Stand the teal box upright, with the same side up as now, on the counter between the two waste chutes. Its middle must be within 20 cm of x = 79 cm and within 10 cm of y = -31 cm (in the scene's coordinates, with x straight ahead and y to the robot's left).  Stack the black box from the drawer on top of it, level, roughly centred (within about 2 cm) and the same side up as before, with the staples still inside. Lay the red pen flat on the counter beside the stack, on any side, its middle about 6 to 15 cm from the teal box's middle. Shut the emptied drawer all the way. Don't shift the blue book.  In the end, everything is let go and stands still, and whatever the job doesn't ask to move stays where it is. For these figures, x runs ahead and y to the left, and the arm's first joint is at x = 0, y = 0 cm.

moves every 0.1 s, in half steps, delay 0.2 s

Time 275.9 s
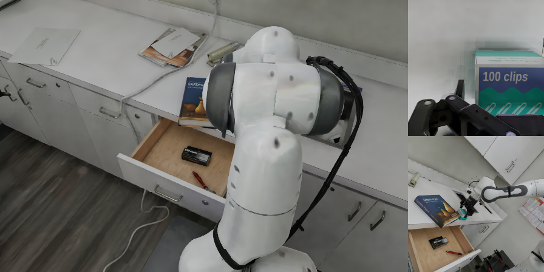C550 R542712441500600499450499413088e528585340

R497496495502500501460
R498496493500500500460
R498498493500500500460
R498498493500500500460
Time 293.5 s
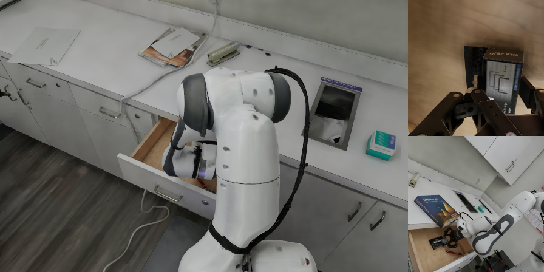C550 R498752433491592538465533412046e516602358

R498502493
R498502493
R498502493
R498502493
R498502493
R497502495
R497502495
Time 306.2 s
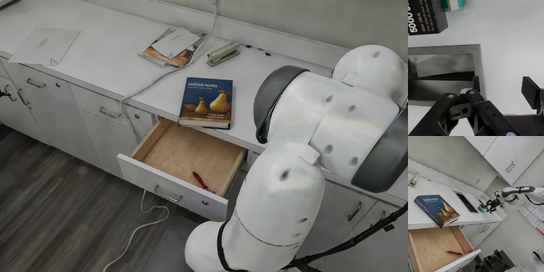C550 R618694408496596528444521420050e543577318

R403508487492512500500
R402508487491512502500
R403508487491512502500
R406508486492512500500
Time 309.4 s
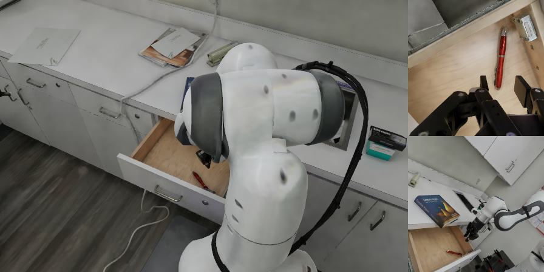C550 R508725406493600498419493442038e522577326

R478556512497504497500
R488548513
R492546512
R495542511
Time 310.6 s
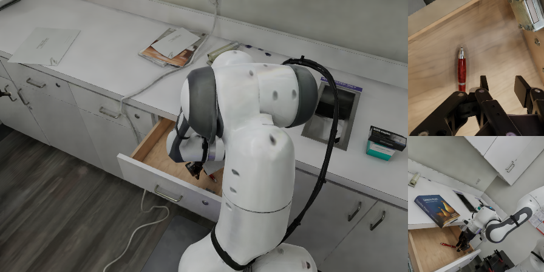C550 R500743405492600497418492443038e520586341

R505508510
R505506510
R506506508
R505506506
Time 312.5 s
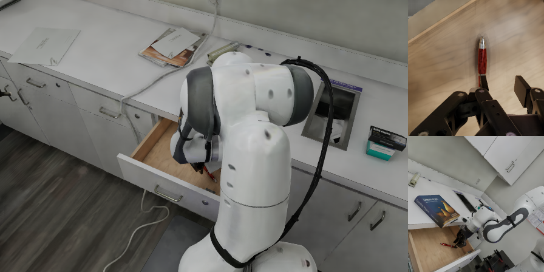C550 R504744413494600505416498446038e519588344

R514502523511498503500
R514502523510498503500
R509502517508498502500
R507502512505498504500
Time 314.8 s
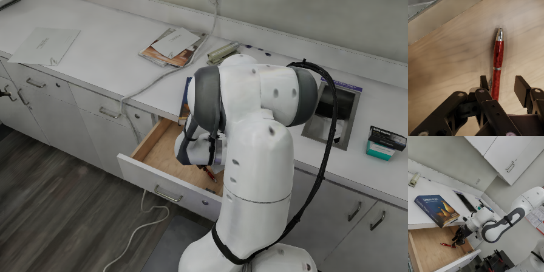C550 R506746417492599512417500444038e522590347

R492554519
R492538519
R495524517
R495516515
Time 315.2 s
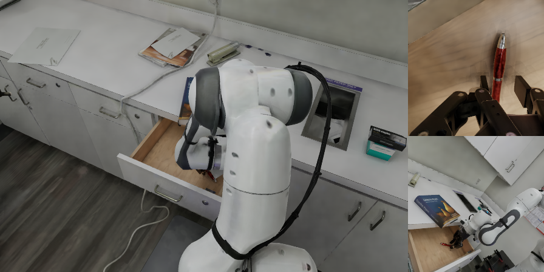C550 R506753417491599511418499443038e522595352

R498510514
R496510513501498498461
R497510511501498498461
R499510510501498498465
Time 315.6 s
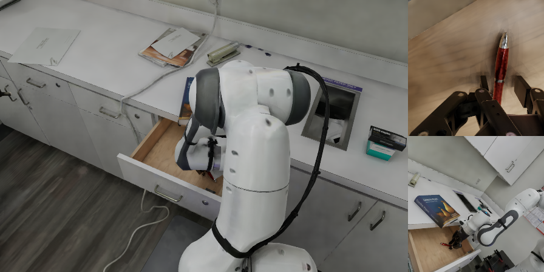C550 R505754418491599511418499443037e522596353

R500508506501498498475
R501506502501498498484
R501500498501500498489
R501500498501500498489
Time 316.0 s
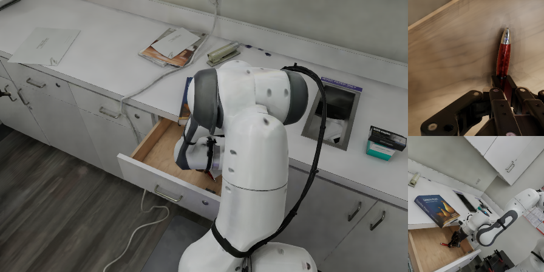C550 R505755419491599511419499442012e521597354

R501500496500500500489
hold
hold
hold
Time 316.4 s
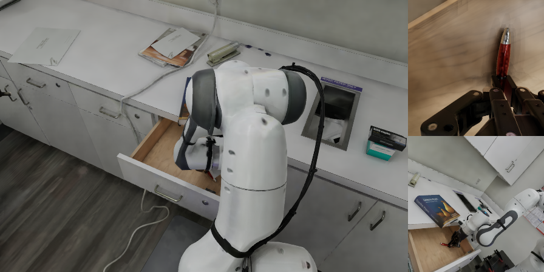C550 R505755419492599512419500442012e521596353

hold
R504472493
R508444488
R510404482
R513366472
R514340460
R516328453
R515368452
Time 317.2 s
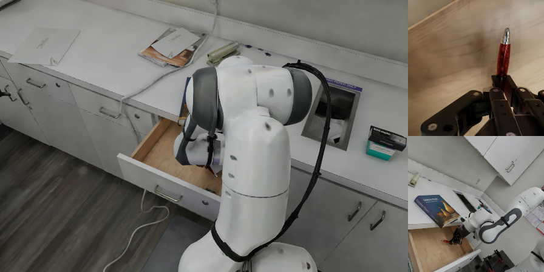C550 R506746421492599513419501442012e521591348

R520372449
R524372449
R539364453
R551352455
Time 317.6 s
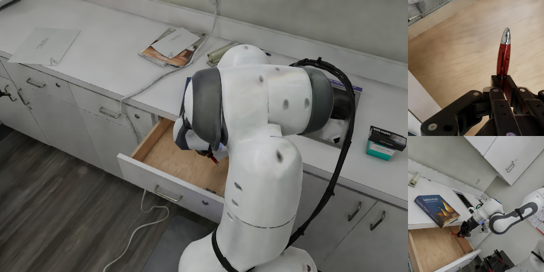C550 R507728419492599513419501442012e522580333

R561350456
R566352455
R548394460
R528436464
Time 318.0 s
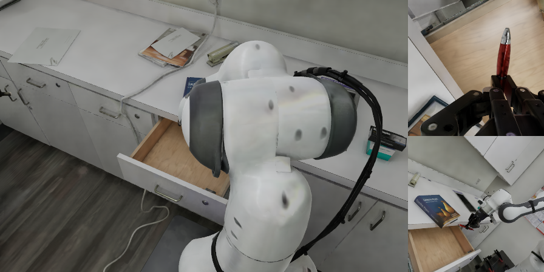C550 R515707416492599513419501442012e522573316

R507472469
R500492473
R499498475
R498494479
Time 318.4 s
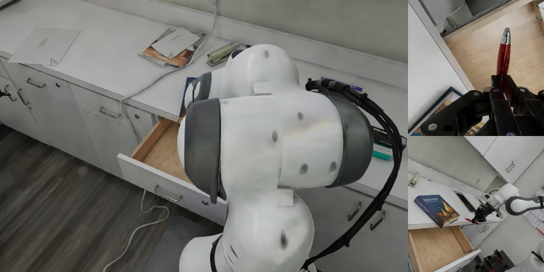C550 R520697415493599513419502442012e521571306

R499492483
R502490488
R500492492
R499496496
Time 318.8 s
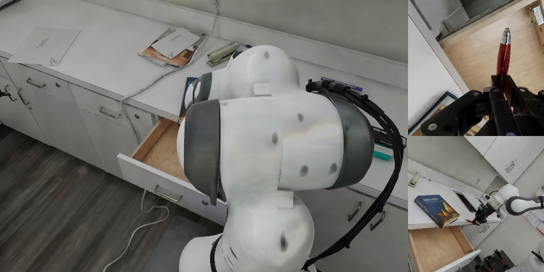C550 R520697412492599512419500442012e521571305

hold
hold
hold
hold
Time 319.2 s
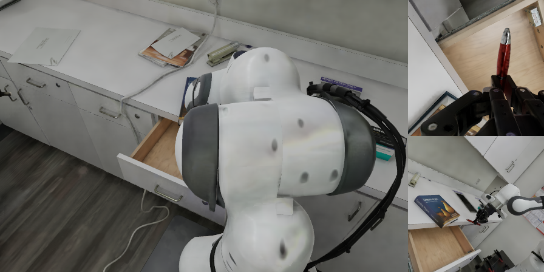C550 R520696411492599512419500442012e521570303

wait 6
R521502513499502502490e506502514
R582508533499510504490e521506540
R675518555500520508490e544514574
R788534564498528512490e575528611
R737534551497522510490e564526599
R796552529498524506490e585540613
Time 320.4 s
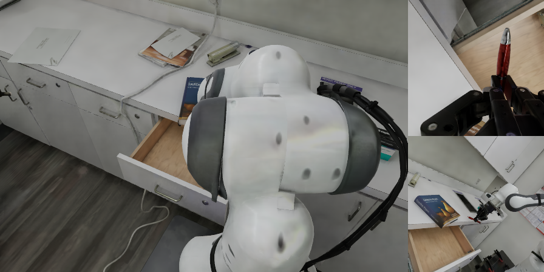C550 R534696414490599513415499447012e524571306

R694542521497516503490e562534586
R770552486498520501490e585548591
R832560438497524497490e605560588
R768548443497518497490e585552570
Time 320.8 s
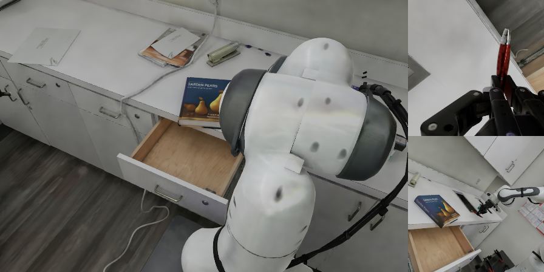C550 R575702416489598515409496459012e535575318

R783552406495518494490e593560564
R748548400494516492490e586560555
R699538416494510492490e570552546
R626526450495506494490e546538535
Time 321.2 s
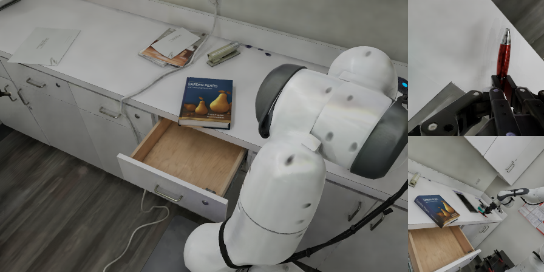C550 R619708402493599516404498471012e547581326

R557514490
R516506515
R504500520
R504500516
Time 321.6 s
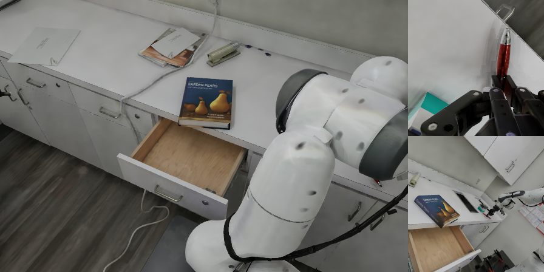C550 R639712392496599514403500476012e555586329

R505500510
R505502506
R506502502
R504502499
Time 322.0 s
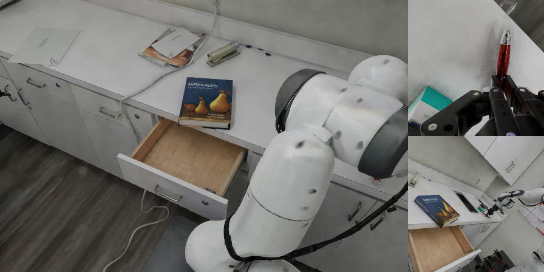C550 R639712394496599514403500475012e555586330

hold
hold
hold
hold
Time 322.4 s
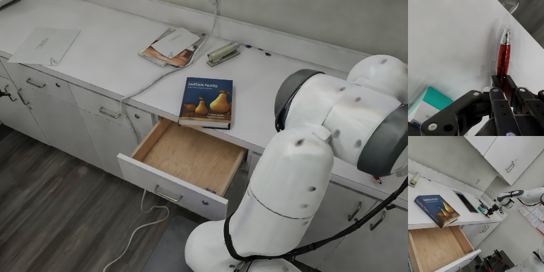C550 R639712394497599514403500475012e555587331

hold
R501508502
R506516506
R506520506
R506522506
R505518504500498500525
R505510504500498500525
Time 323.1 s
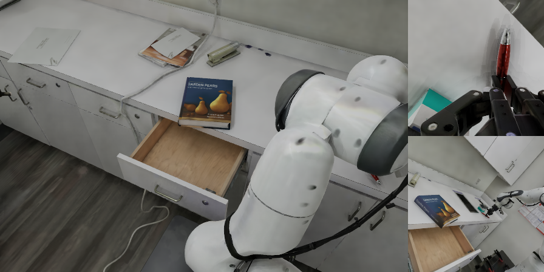C550 R640714394496599513403500475012e555588332

R505506504501498498524
R503502503501498498515
R501502502501498498506
hold
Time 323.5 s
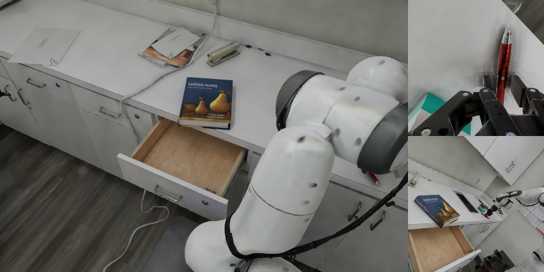C550 R640715394496599513403499475034e556589333

hold
hold
hold
hold
R504502499
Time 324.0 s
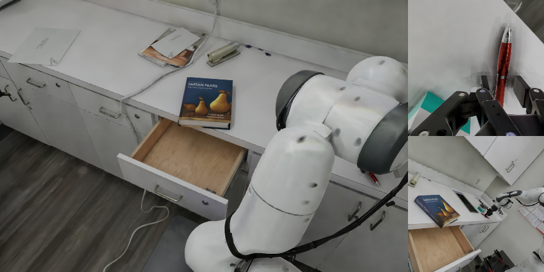C550 R640715395496599513403499475037e556589333

R505502497
R498472487
R489442476
R462416474500502500500
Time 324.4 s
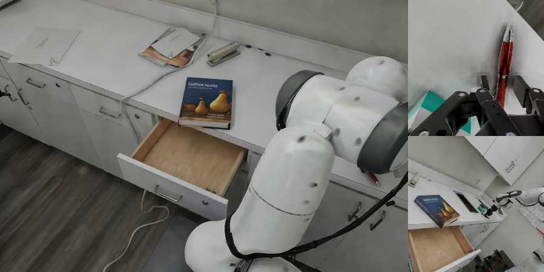C550 R640716395497599513403500475037e556589333

R434398470499506502500
R399422474496510505500
R379452478496512505500
R374482481494512505500
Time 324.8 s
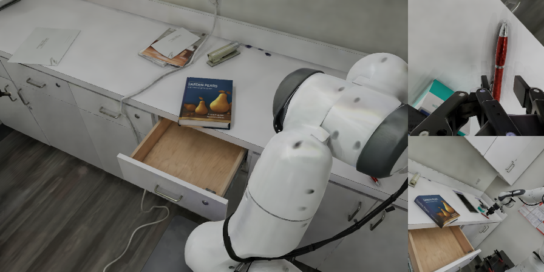C550 R639707394499599514403502475037e553585329

R376498481494514505500
R384504482496516501500
R390504483496516501500
R390502483496516499500
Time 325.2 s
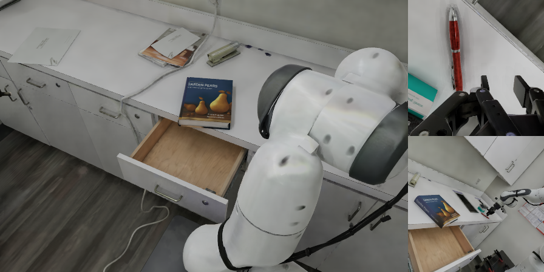C550 R623704395497599513402499479037e545579323

R390500485498516499500
R391498486498514499500
R389498487498514499463
R389498487498514499463
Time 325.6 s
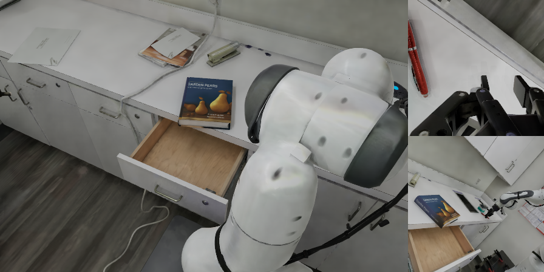C550 R609707395498599511401499486037e540576319

R391498488498516499467
R391500488498516501477
R391500488498516501486
R395500487500514500500
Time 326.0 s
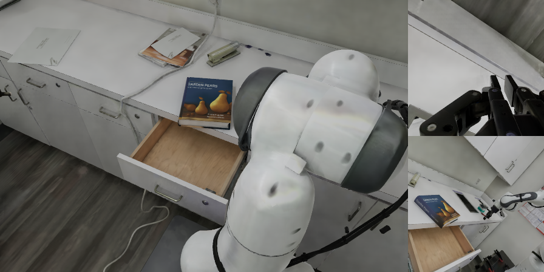C550 R594708396498600510400499491009e536574315

R395500487500514500500
R393502486498514499500
R396502485498514499500
R396502485498516499500
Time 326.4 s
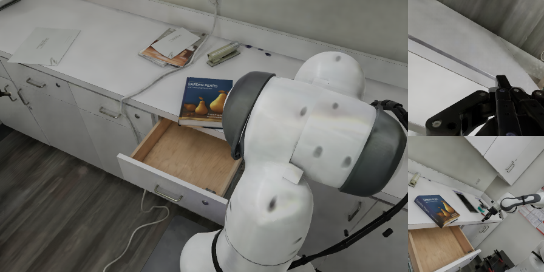C550 R580710397498600509400499497000e533573312

R396502483498516499500
R401502482498516499500
R399502480498514499500
R398502477498514499500
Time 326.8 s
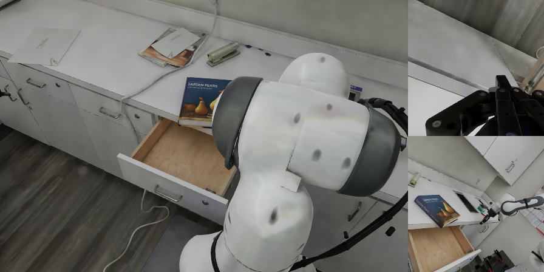C550 R565711398499600508400498503000e530572310

R403502477498514499500
R401502474498514499500
R402502472499516498500
R404502471499516498500
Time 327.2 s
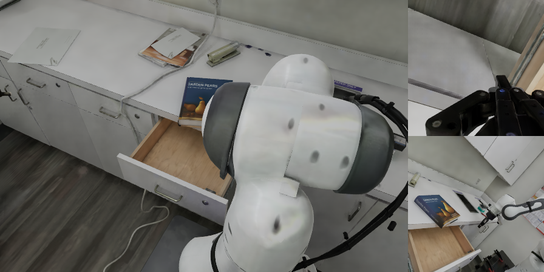C550 R551713397499600506400498509000e528571309

R405502469499514498500
R405502467498514499500
R410502466498514499500
R409502464498516499500
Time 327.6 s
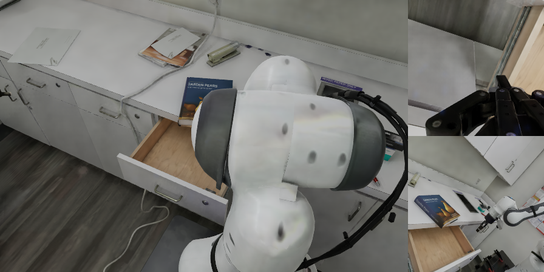C550 R536714396499600505401498515000e525571307

R407502461499516498500
R412502461499516498500
R412504459499516498500
R413504457499514498500
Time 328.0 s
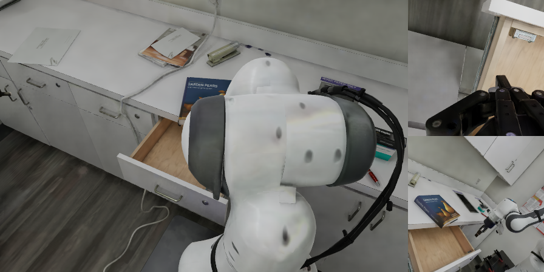C550 R522716393499600504402498521000e522571306

R417504456499514498500
R416504454499516498500
R416502454498516499500
R418502452498516499500
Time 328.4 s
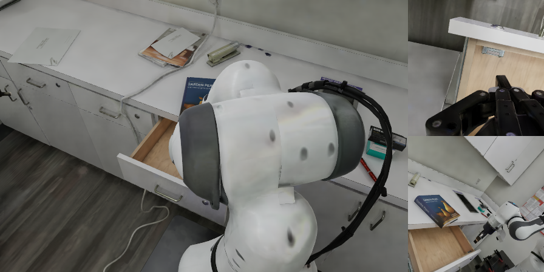C550 R508717390499600503403499526000e519571306

R418504452498516499500
R416504452498516499500
R418506452498516499500
R416510454498518499500
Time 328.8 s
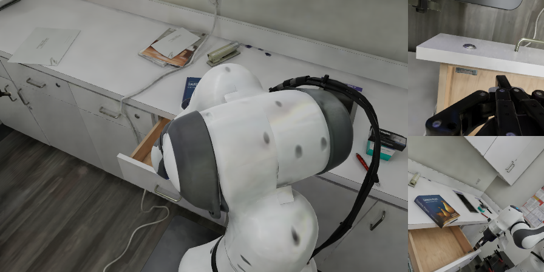C550 R494718385500600502405499531000e517571305

R417514456496518499500
R423516458496518501500
R445516469496514501500
R456522478496512501500
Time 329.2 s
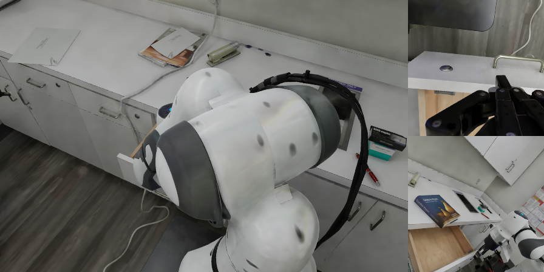C550 R483719380500600502407499536000e514571304

R465528485496510499500
R466530488496508499500
R471530487496506499500
R476528489
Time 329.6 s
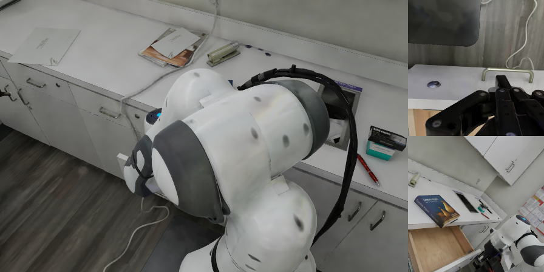C550 R474721377499600501408499540000e513572307

R480524490
R484520491
R484518491
R484518491
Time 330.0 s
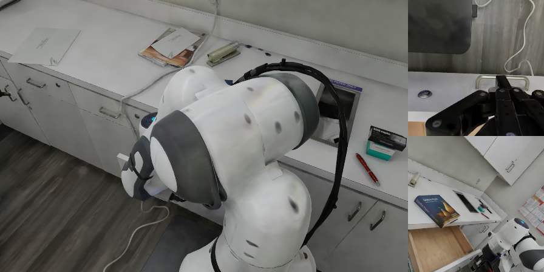C550 R470725376499600500409499541000e511573312

R486516490
R492514491
R496510493
R500506494
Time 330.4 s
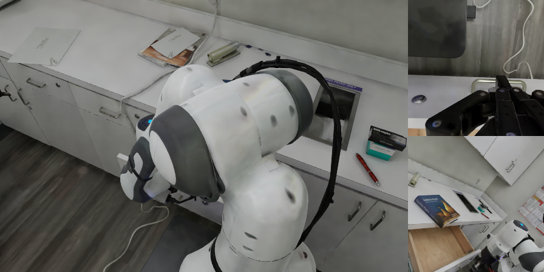C550 R468727376499600500409499541000e511573314

R502504492
R502504492
R502504492
R504502495
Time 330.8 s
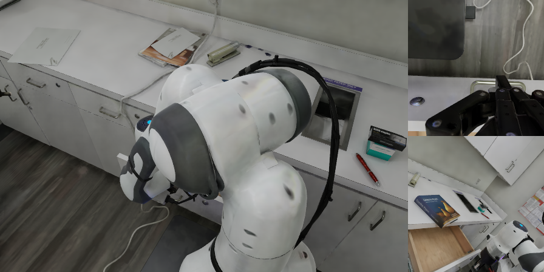C550 R468727376499600500409499541000e511574315

R505502497
R507500498
R505500497
R505500497
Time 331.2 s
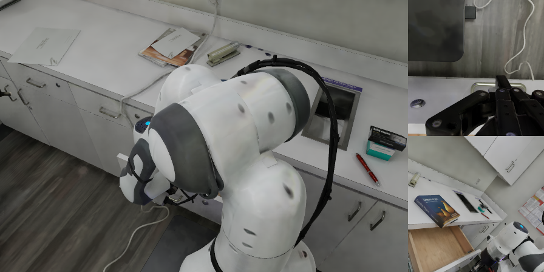C550 R467728375499600500409499542000e510574316

R503500497
R503500497
R503500497
hold
hold
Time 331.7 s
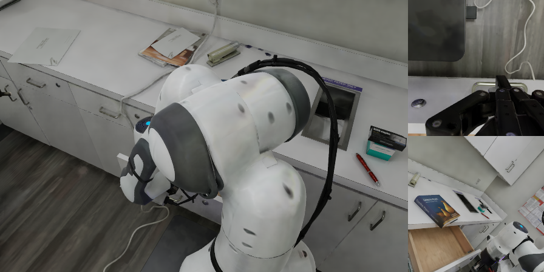C550 R468728375500600500409500542000e510574316

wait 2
R498528501
R493558502
R491562503
R481582507
R476592511501504504500
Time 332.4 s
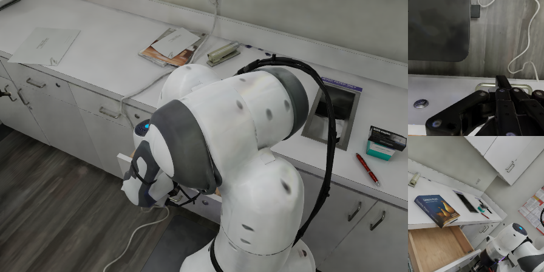C550 R469731374502600500409502541000e510575319

R473594515501504504500
R474600517500502506500
R475602522
R485580537
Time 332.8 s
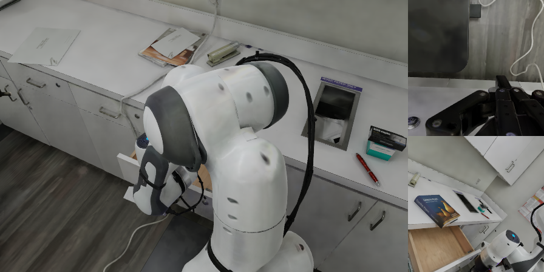C550 R469742374502600500409502542000e506581330

R495556551
R498530556
R500514554
R504506549
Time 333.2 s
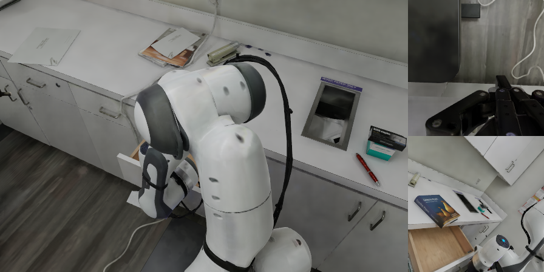C550 R469753377502600499410502543000e501588340

R507504546
R511506547503502505500
R513506552505506506500
R521506567508512507500
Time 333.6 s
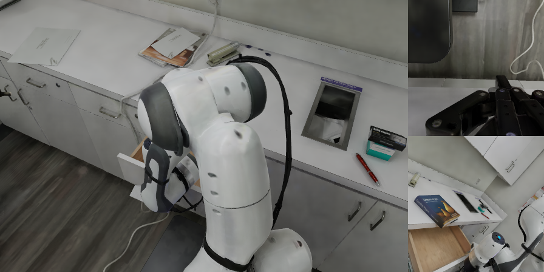C550 R470753383501600500410501543000e501590342

R528504580510516507500
R536504596514522508500
R540504608518528510500
R544504616520532510500
